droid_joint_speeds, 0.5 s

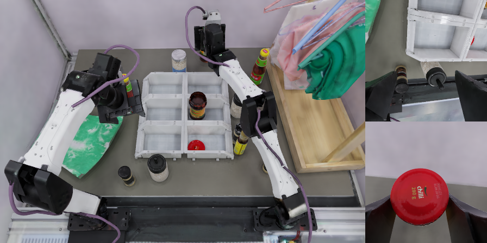R joints 22 157 147 -7 17 3, 699 -75 146, 95 8 -29, 9 -100 2, 67. L joints -17 82 85 -69 4 -27, 277 194 226, 36 -18 -92, 13 -96 24, 86. Camera -166 7 969, 49 2 -87, 0 -100 -2

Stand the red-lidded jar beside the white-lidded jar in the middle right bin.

[0.00, 0.03, -0.20, 0.19, 0.00, 0.00, 0.70, 0.00, 0.00, 0.00, 0.00, 0.00, 0.00, 0.00]
